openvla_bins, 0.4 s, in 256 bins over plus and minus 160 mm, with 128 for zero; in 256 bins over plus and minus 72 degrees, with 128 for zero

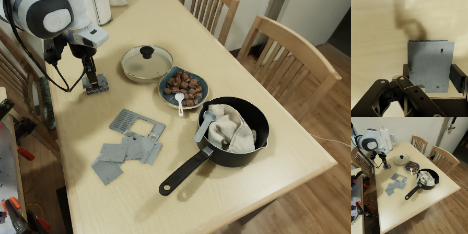R -290 -132 777, -5 62 78, -37 -74 56, 59. Camera 586, 4 -61 -79

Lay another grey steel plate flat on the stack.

128 128 129 128 128 128 133
